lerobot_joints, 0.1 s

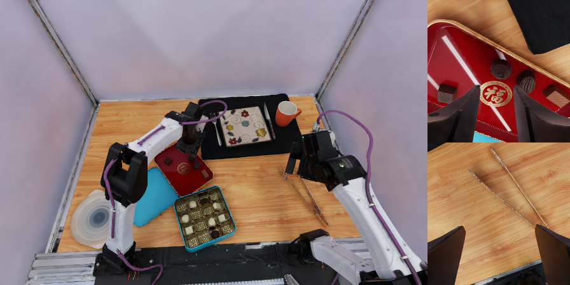R joints 11 58 59 -59 19 26, 229 -304 184, 55 -23 -80, -35 -94 3, 84. L joints -30 121 99 -50 -3 -3, 395 90 61, 29 -10 -95, -43 -90 -4, 40. Camera -99 23 874, 55 -3 -83, -5 -100 1
{"right_j1.pos": 11.3, "right_j2.pos": 58.0, "right_j3.pos": 59.3, "right_j4.pos": -59.4, "right_j5.pos": 19.3, "right_j6.pos": 26.0, "right_grip.pos": 100, "left_j1.pos": -29.5, "left_j2.pos": 121.2, "left_j3.pos": 99.4, "left_j4.pos": -50.3, "left_j5.pos": -3.4, "left_j6.pos": -2.9, "left_grip.pos": 47}

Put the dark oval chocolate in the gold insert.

{"right_j1.pos": 11.3, "right_j2.pos": 58.0, "right_j3.pos": 59.3, "right_j4.pos": -59.4, "right_j5.pos": 19.3, "right_j6.pos": 26.0, "right_grip.pos": 100, "left_j1.pos": -29.0, "left_j2.pos": 121.6, "left_j3.pos": 97.9, "left_j4.pos": -47.7, "left_j5.pos": -1.2, "left_j6.pos": -0.9, "left_grip.pos": 47}
